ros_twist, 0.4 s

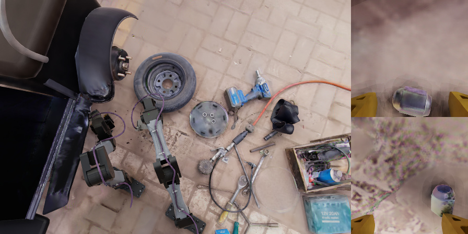R 320 177 32, -3 -5 -100, 84 54 -5, 52. L 203 469 17, 33 68 -65, 90 -44 0, 55. Camera 197 -24 1295, 17 12 -98, 50 -86 -1

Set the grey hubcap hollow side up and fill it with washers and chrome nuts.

right_twist: {linear: {x: 0.022, y: 0.027, z: -0.007}, angular: {x: 0.25, y: -0.21, z: 0.02}}
right_gripper: {position: 0.052}
left_twist: {linear: {x: -0.002, y: -0.003, z: -0.004}, angular: {x: -0.02, y: 0.01, z: -0.01}}
left_gripper: {position: 0.055}
